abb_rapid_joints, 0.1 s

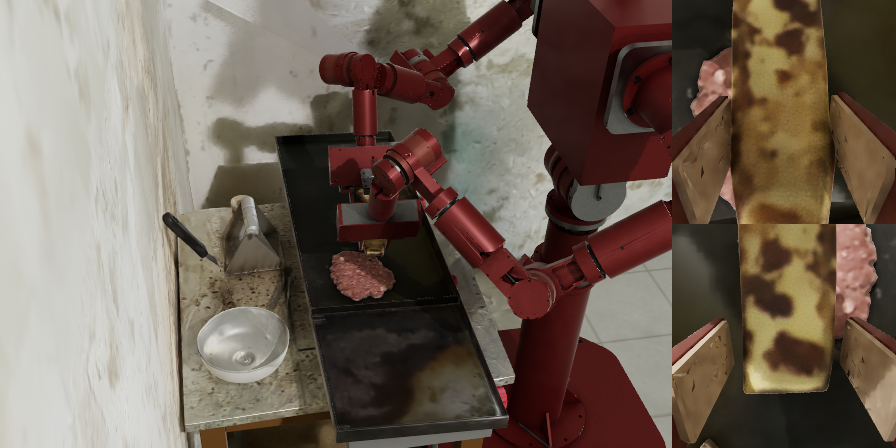R joints 149 -102 -112 -62 36 105 -49, 428 -4 157, 2 42 -91, 100 -7 0, 49. L joints 37 97 -49 -76 -53 97 38, 433 77 160, -4 -50 -87, -100 6 1, 39. Camera 685 1262 1143, -12 -78 -61, -99 15 0
T_ROB_R: MoveAbsJ [148.9,-101.8,-111.6,-61.6,36.0,104.9,-49.5], vmax, fine, tool0;
T_ROB_R: g_MoveTo 49.1;
T_ROB_L: MoveAbsJ [36.7,97.1,-49.4,-76.2,-53.4,97.1,37.7], vmax, fine, tool0;
T_ROB_L: g_MoveTo 39.4;

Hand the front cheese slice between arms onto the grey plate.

T_ROB_R: MoveAbsJ [148.9,-101.8,-111.6,-61.6,36.0,104.9,-49.6], vmax, fine, tool0;
T_ROB_R: g_MoveTo 53.7;
T_ROB_L: g_MoveTo 34.8;
